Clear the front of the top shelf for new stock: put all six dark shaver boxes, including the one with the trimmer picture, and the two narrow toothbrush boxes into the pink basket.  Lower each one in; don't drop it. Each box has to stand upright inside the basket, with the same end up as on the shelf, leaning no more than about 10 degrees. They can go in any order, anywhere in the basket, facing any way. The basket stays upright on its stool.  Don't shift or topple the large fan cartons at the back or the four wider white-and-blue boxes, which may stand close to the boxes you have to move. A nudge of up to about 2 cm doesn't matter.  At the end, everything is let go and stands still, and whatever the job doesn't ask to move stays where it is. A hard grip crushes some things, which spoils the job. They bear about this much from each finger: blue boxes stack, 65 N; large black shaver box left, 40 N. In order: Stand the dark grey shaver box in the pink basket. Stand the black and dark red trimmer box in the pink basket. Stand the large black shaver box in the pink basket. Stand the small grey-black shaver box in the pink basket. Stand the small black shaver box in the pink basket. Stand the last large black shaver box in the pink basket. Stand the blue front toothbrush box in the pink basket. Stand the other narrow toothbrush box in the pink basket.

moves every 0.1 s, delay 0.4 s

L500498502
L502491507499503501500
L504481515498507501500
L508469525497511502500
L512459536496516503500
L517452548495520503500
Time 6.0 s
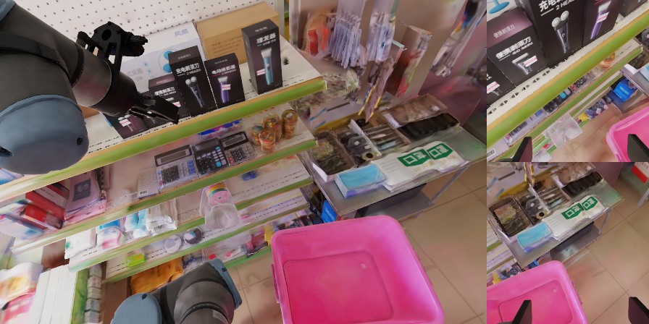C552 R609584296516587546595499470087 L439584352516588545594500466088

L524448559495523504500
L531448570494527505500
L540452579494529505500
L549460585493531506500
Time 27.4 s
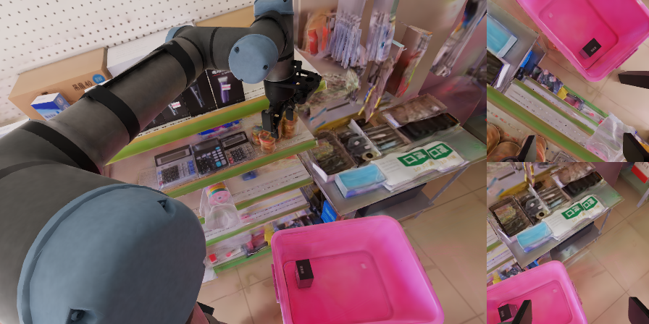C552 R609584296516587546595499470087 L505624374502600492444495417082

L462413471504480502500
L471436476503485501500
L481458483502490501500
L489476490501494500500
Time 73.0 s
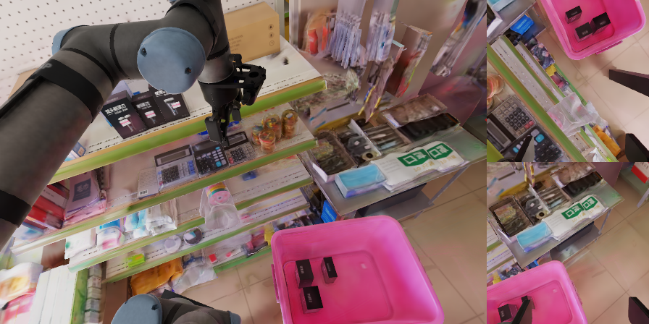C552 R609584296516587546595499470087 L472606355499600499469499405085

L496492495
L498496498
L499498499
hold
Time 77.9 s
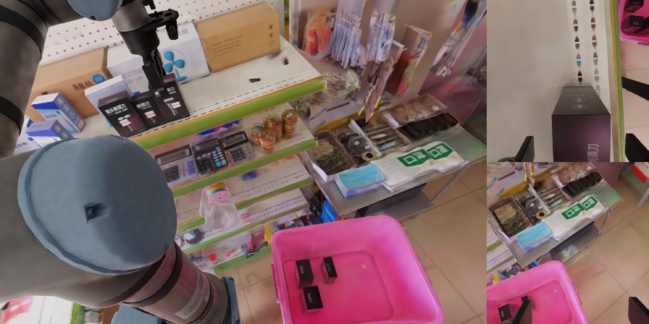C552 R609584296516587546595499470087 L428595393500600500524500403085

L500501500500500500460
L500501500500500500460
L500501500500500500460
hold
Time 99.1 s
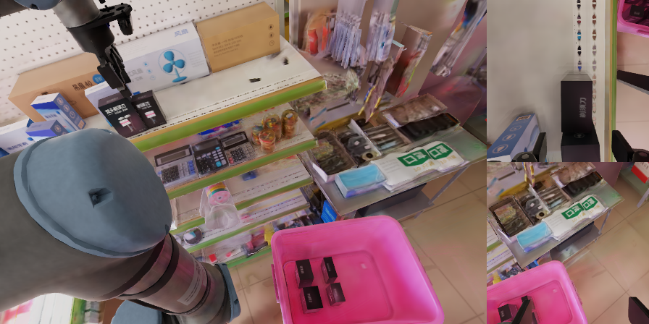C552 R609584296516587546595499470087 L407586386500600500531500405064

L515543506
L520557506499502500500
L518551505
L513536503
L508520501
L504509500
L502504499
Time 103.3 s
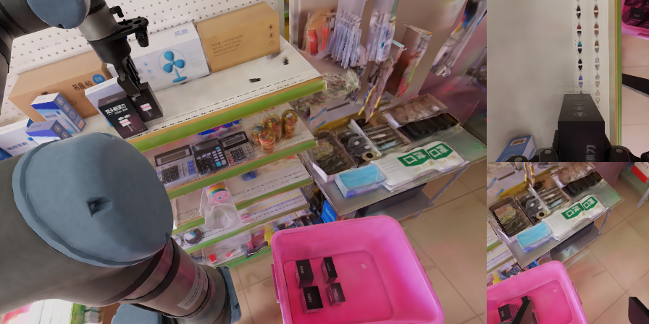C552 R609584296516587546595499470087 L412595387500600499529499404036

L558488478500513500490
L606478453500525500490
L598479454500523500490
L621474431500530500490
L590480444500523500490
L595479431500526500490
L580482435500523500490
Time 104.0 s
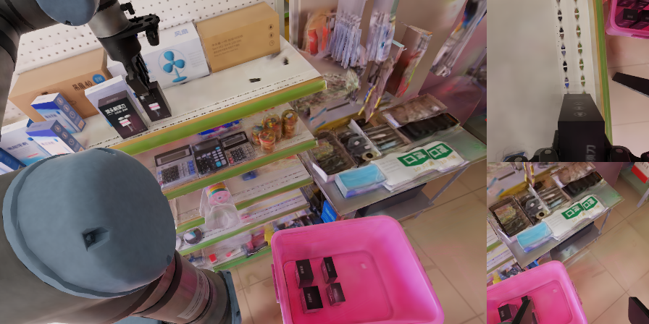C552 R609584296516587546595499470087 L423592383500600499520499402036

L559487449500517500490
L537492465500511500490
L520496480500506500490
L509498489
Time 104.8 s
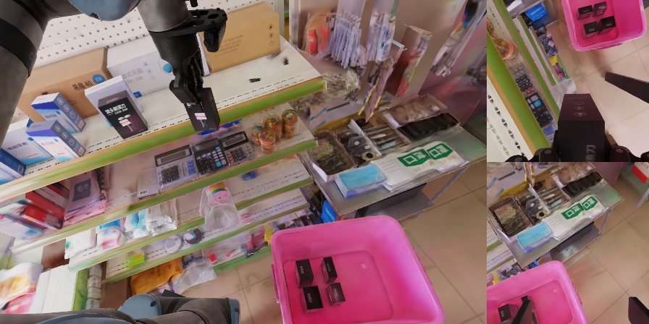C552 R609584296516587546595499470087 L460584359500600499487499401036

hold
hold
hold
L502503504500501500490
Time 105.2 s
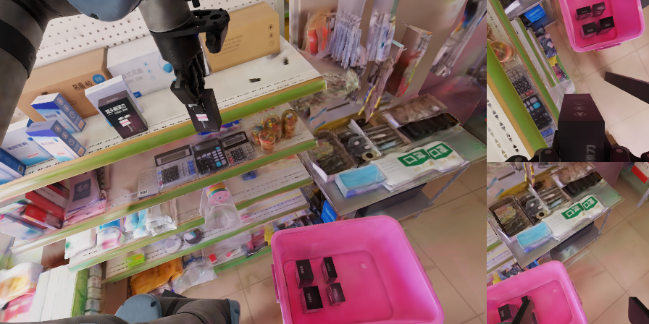C552 R609584296516587546595499470087 L460584358500600499486499401036

L511513511500505500490
L526528522500510500490
L545549533500517500490
L567571541500524500490
L589593543500530500490
L576578533500525500490
L592594527500529500490
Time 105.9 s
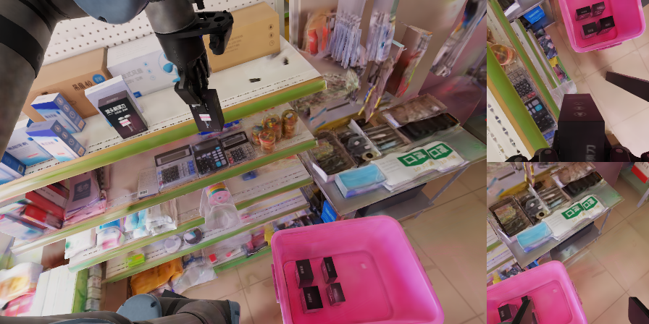C552 R609584296516587546595499470087 L463587360500600499482499402036

L569571516500521500490
L588591509500527500490
L607613496500532500490
L590595493500527500490
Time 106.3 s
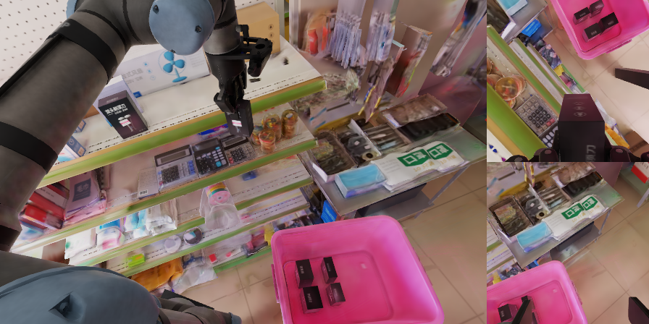C552 R609584296516587546595499470087 L480605370500600499462499408036

L605615477500532500490
L578587479500524500490
L591606462500530500490
L568581467500523500490
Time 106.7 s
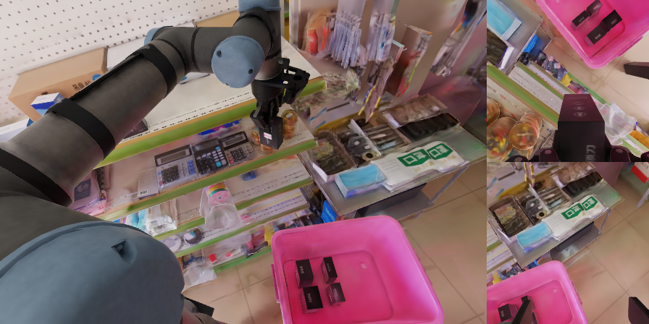C552 R609584296516587546595499470087 L501626373500600500443500418036

L580602448500528500490
L560578457500521500490
L569597438500526500490
L551574450500520500490
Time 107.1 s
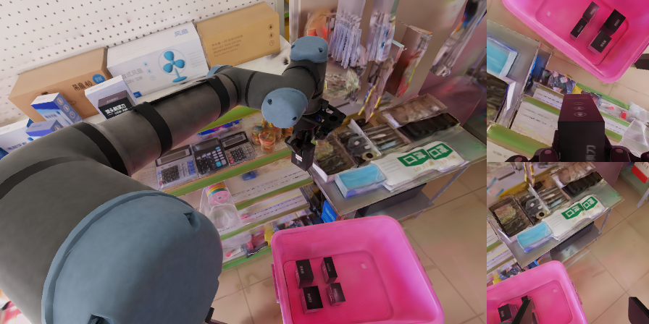C552 R609584296516587546595499470087 L523650368500600500425500434036

L557590433500525500490
L556599419500528501490
L544581432500523501490
L540584424500524501490
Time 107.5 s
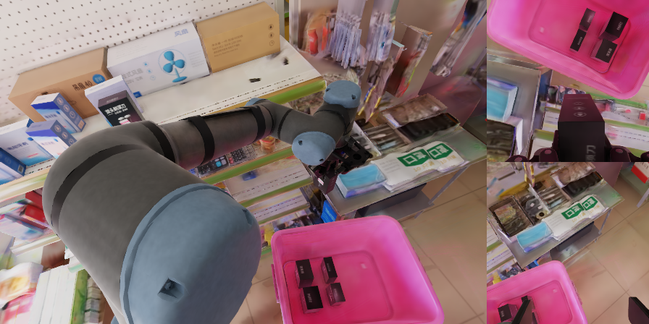C552 R609584296516587546595499470087 L540671357500600500413500451036

L532578425500522500490
L526571429500520500490
L519557442500516500490
L512539460499511500490
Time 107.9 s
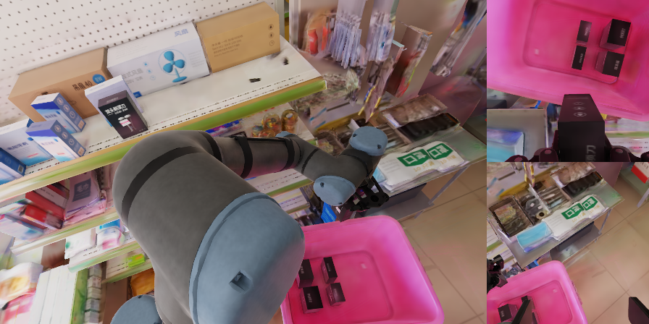C552 R609584296516587546595499470087 L553692340500600500405500470036

L506524475499507500490
L503513487499504500490
L501507493
L500504496
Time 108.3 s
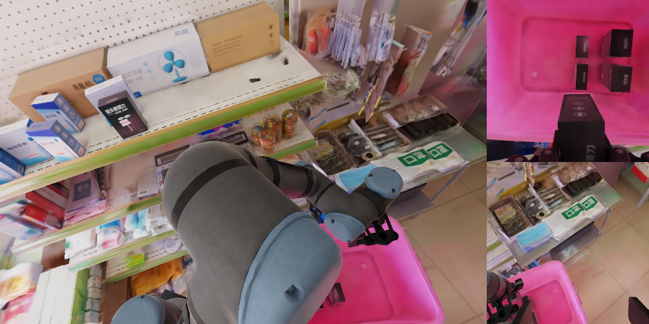C552 R609584296516587546595499470087 L560708324500600501401500486036

L500503498
L500502498
hold
hold
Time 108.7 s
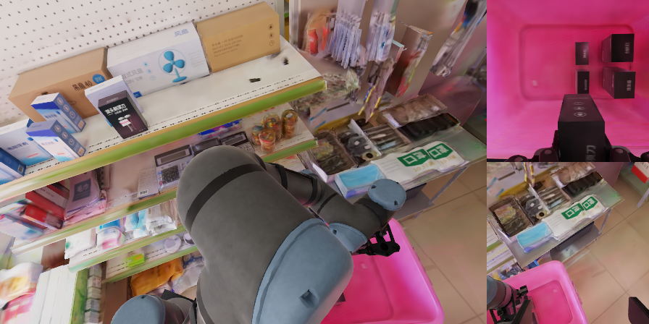C552 R609584296516587546595499470087 L561712320500600500400500490036

hold
hold
hold
L503504501
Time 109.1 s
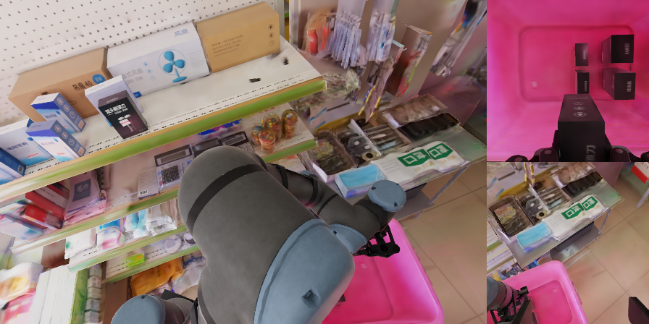C552 R609584296516587546595499470087 L561713319500600500400500491036

L510516502
L522535502
L535559502
L545585499
L552611495
L541593494
L540609488
L536625480
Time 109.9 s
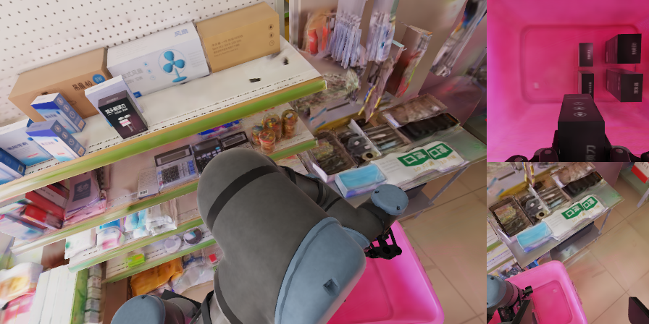C552 R609584296516587546595499470087 L565720319499600500400499490036

L527602483
L524619475
L517630468
L511605473
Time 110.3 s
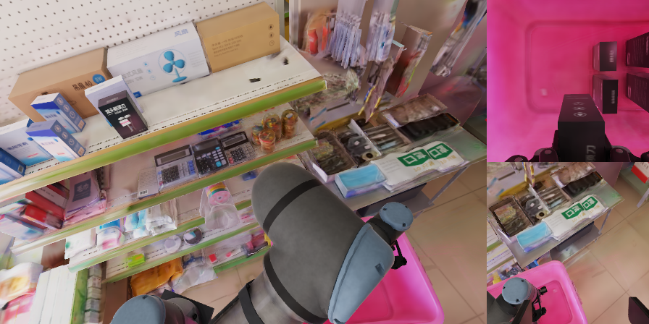C552 R609584296516587546595499470087 L576745318499600500400499490036

L505615466
L497615463
L492616460
L488605462
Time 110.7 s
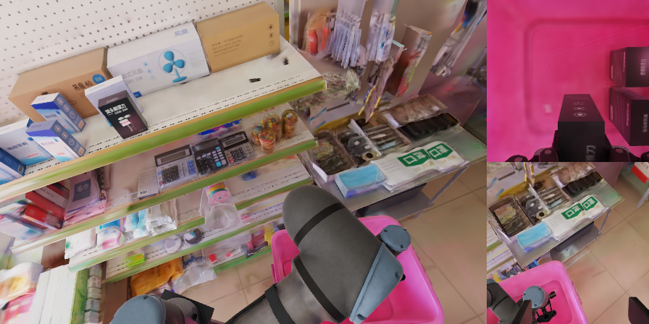C552 R609584296516587546595499470087 L582773312499600500400499490036

L488582469
L491554479
L494532488
L497516494
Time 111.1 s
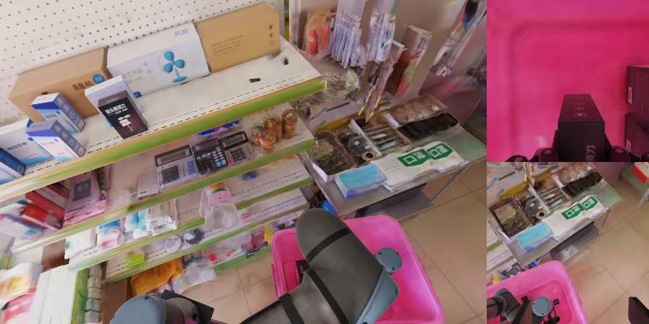C552 R609584296516587546595499470087 L582801303499600500400499490036

L499508498
L500503500
hold
hold
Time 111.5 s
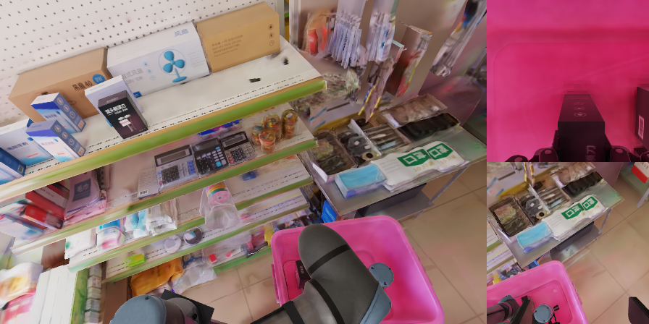C552 R609584296516587546595499470087 L580817297499600500400499490036

hold
hold
L501500500501500500533
L500500500501500500533
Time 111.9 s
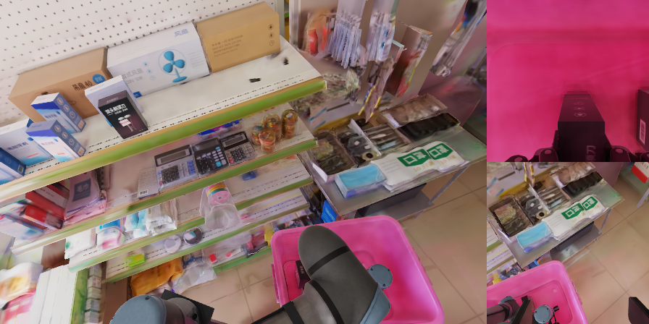C552 R609584296516587546595499470087 L579818297500600500400499490036

L500500500500500500533
L500500499500500500533
L500500499500500500530
L500500499500500500514
hold
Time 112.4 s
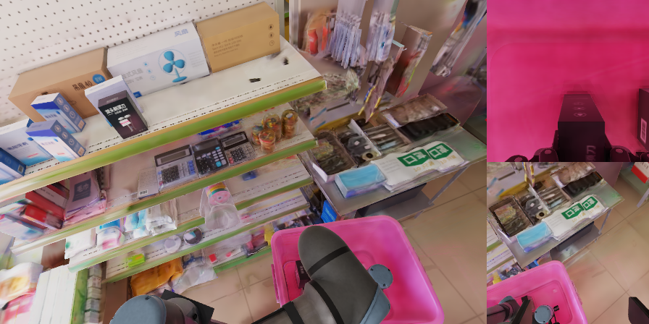C552 R609584296516587546595499470087 L580818297500600500400500491038

hold
hold
hold
hold
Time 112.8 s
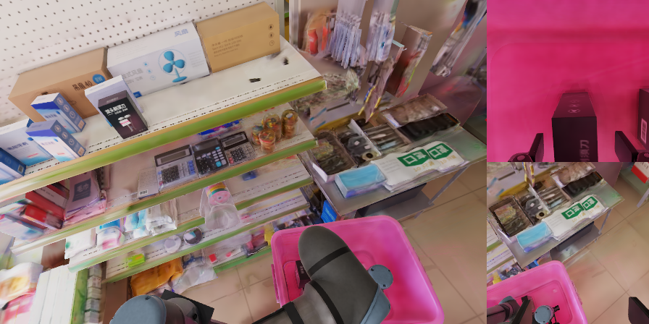C552 R609584296516587546595499470087 L580818297500600500400500491069

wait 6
L501493504
L503474514
L505445528
L506411544
L501381555
L499399546
L491383549
L480372549
L481396539
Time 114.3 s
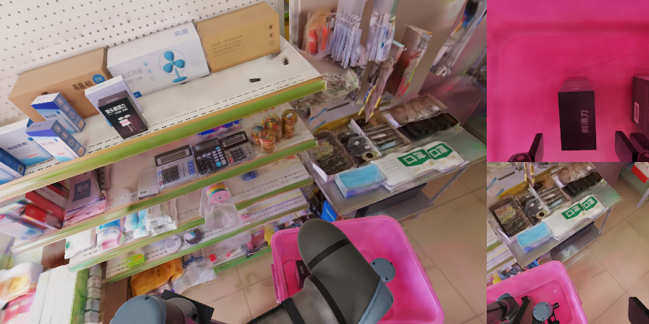C552 R609584296516587546595499470087 L580807302499600500400499491069

L472386538
L463385534
L457384530
L455394525
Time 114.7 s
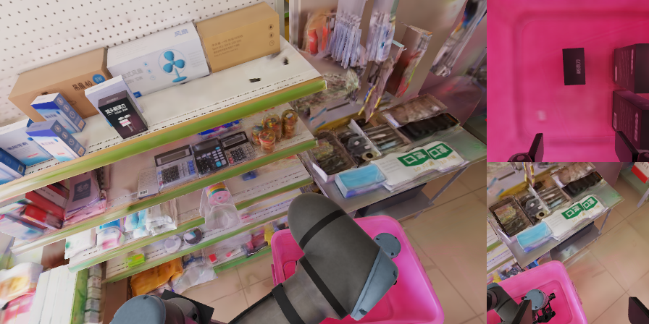C552 R609584296516587546595499470087 L579780314499600500400500491069

L462417517
L473445511
L484468506
L492483503
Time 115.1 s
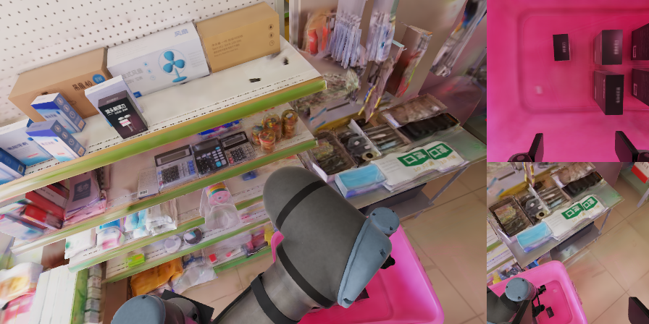C552 R609584296516587546595499470087 L571752323499600500400500491069

L496491502
L499496501
hold
hold
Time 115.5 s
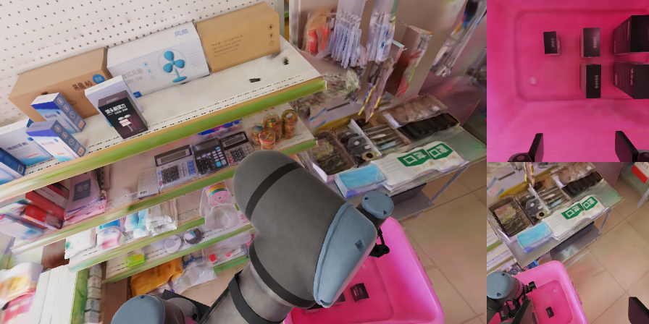C552 R609584296516587546595499470087 L564737326500600500400500491069

L501502500
L501503500
L501503500
L501503500
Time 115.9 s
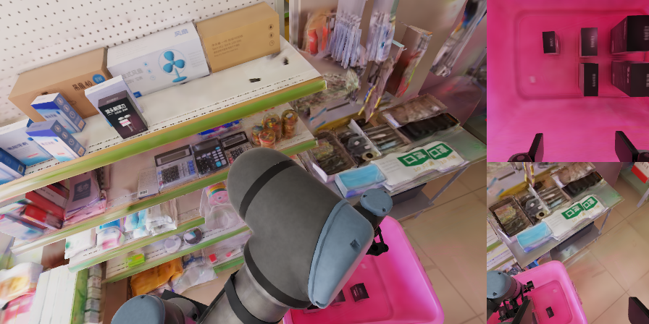C552 R609584296516587546595499470087 L563735326500600500400500491069

L501502499
hold
hold
hold
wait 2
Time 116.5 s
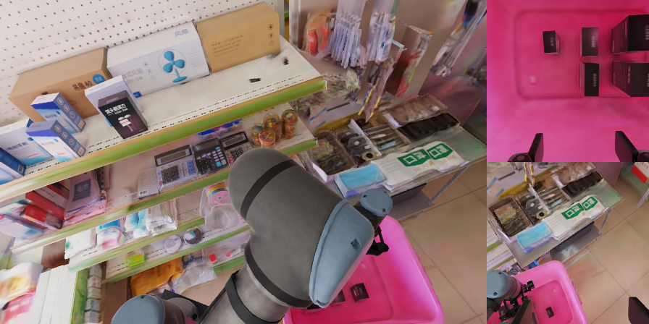C552 R609584296516587546595499470087 L563735326500600500400500490069

L498495505500499500500
L495481517500496500500
L488458536500491500500
L478430559500484500500
L464401580500478500500
L468415568500481500500
L453395577500477500500
L462420556500483500500
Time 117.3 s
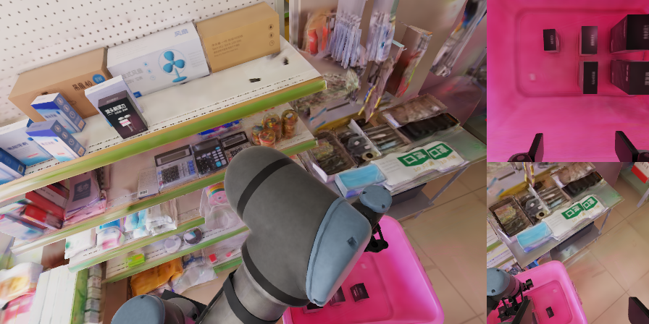C552 R609584296516587546595499470087 L562732330499600500401499488069

L443396566500477500500
L454419549500482500500
L431392557500476500500
L445415542500481500500
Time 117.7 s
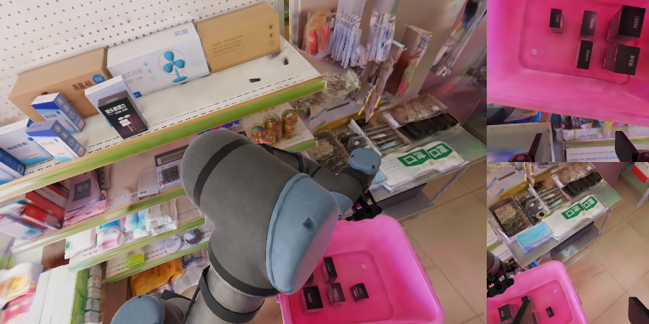C552 R609584296516587546595499470087 L554710347499600500404499471069

L420388546500475500500
L436412533501481500500
L411387532501474500500
L430413521501480500500
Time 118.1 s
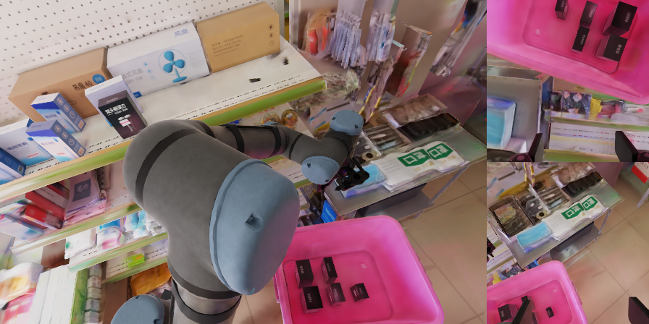C552 R609584296516587546595499470087 L542688361499600499411499455069

L406390515500474500500
L427415508500480500500
L407396498500475500500
L428421495500481500500
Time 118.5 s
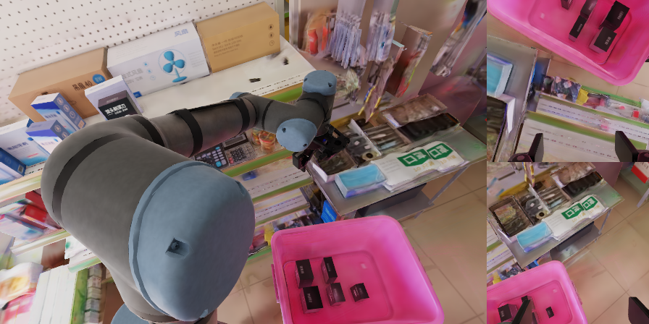C552 R609584296516587546595499470087 L525664370499600500420499439069

L412405483500476500500
L433428484500481500500
L420416471500477500500
L415411457501474500500
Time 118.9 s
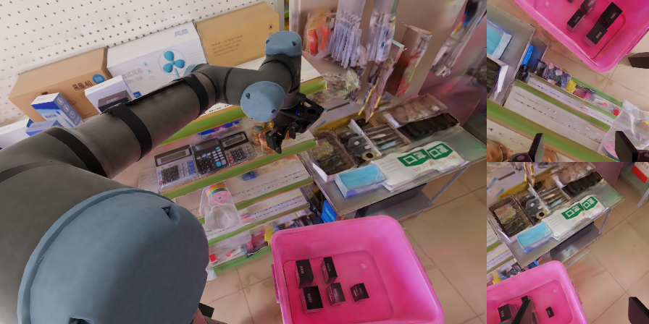C552 R609584296516587546595499470087 L505641373499600499433499425069

L431428462501479500500
L431428453501478500500
L438436450500480500500
L445443451500481500500
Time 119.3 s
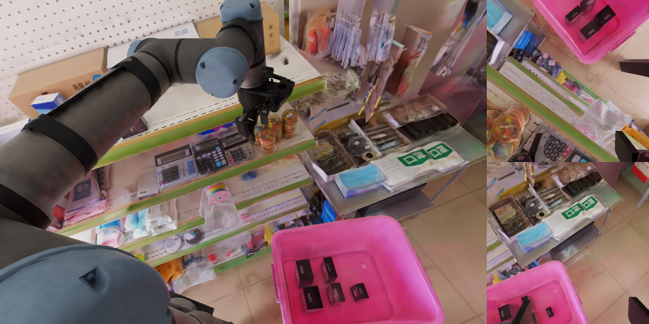C552 R609584296516587546595499470087 L487622369499600499448499415069

L458456458500485500500
L472470471500490500500
L484482482500494500500
L491490490500497500500
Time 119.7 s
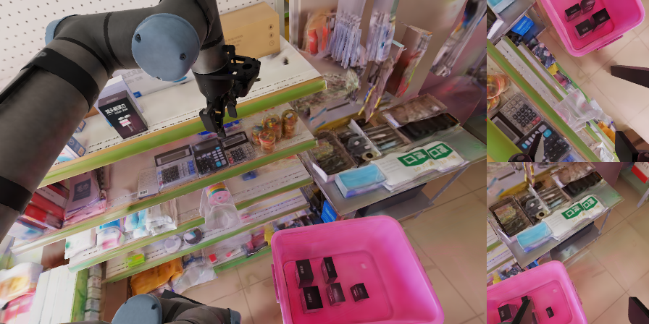C552 R609584296516587546595499470087 L469604359499600499464499407069

L496495495
L498497498
L499498499
hold
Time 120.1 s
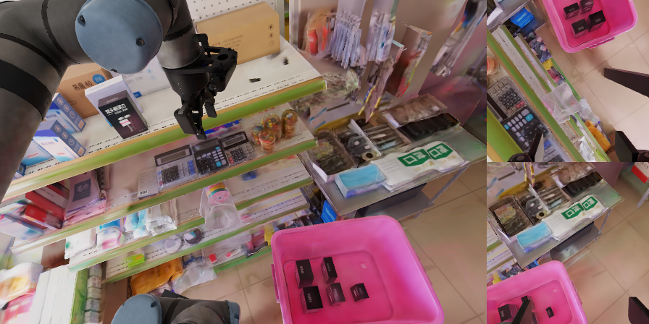C552 R609584296516587546595499470087 L461596351500600499474499404069

hold
hold
hold
hold
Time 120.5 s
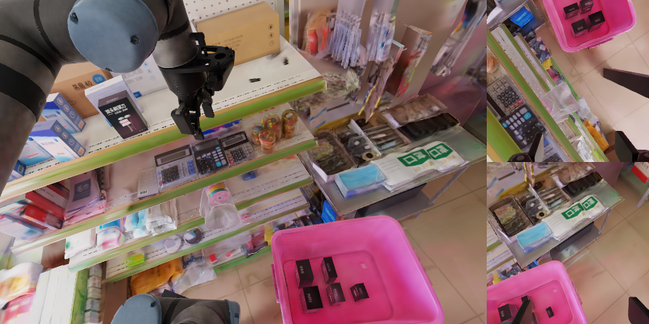C552 R609584296516587546595499470087 L461595350500600499475499403069

L492498507500497500500
L471492524500491500500
L439484546500481500500
L400476566500471500500
L411479557500474500500
L382476561500469500500
L409483543500476500500
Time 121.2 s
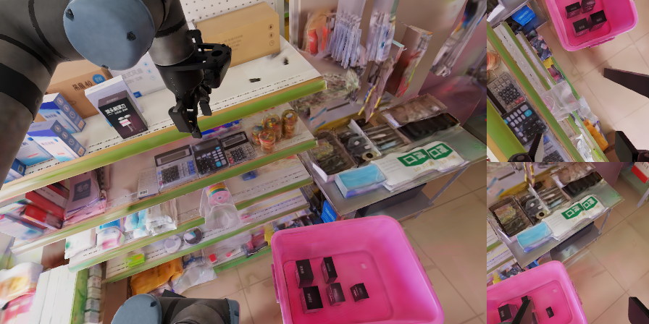C552 R609584296516587546595499470087 L458594352500600499477499403069

L383480543500471500500
L366480537500469500500
L389484527500475500500
L387486520500475500500
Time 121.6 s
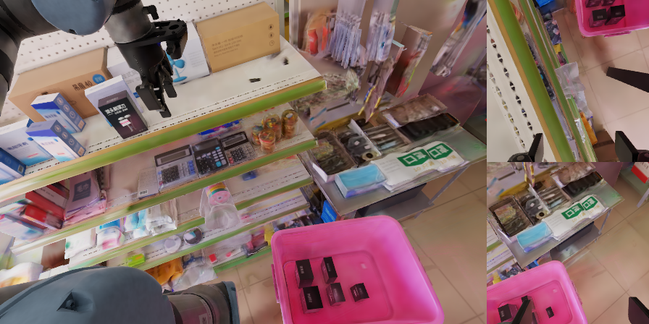C552 R609584296516587546595499470087 L436588366500600500500500400069

L409490511500480500500
L435494507499486500500
L458497503499491500500
L477499502499495499500
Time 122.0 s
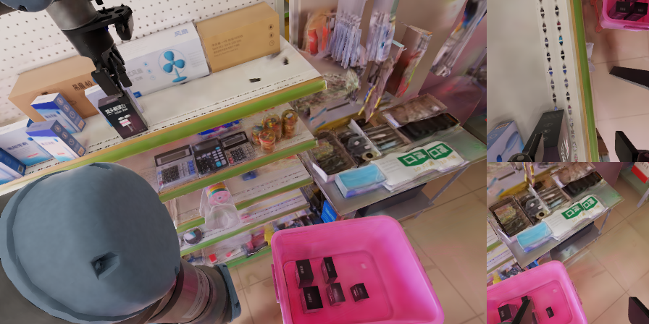C552 R609584296516587546595499470087 L408583376500600500523500403069

L489500501
L495501501
L498501501
hold
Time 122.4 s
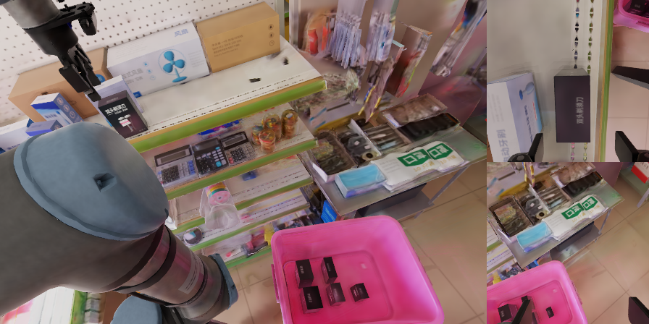C552 R609584296516587546595499470087 L391581378500600500536500407069

hold
hold
hold
hold
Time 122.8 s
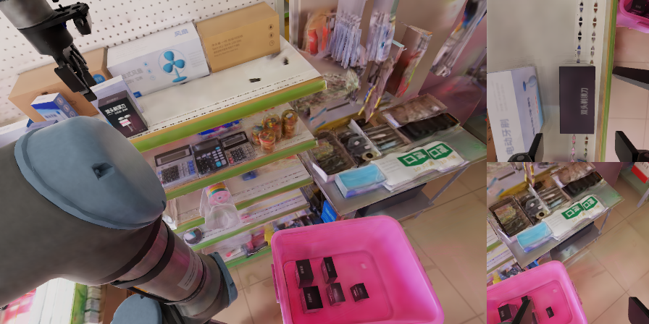C552 R609584296516587546595499470087 L388581378500600499538499407069

hold
L507515503
L521543508500501501500
L528557510
L525550508
L518535505
L511520502
L505510501
L503504500
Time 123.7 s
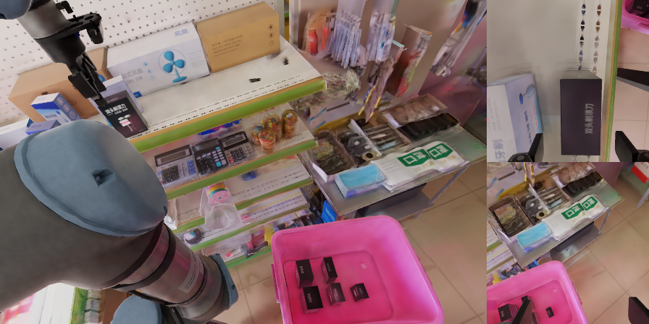C552 R609584296516587546595499470087 L392589380500600499537499407069

hold
hold
hold
hold
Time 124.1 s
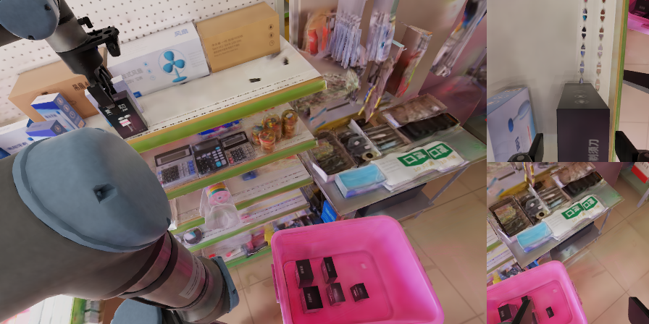C552 R609584296516587546595499470087 L395595381500600499537499407069

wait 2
L499500500500500500460
L499500500500500500460
L499500500500500500460
hold
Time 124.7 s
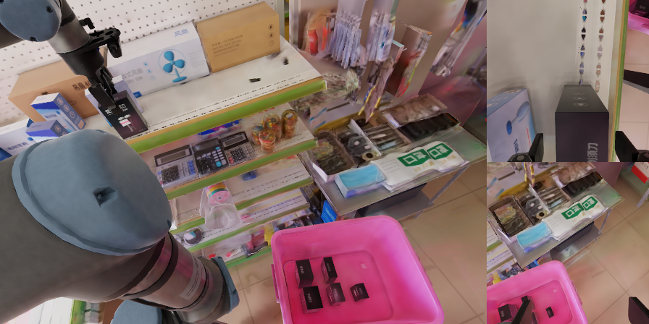C552 R609584296516587546595499470087 L396596381500600499537499407069

L499500500500500500460
L500500500500500500460
L500500500500500500460
L500500500500500500460
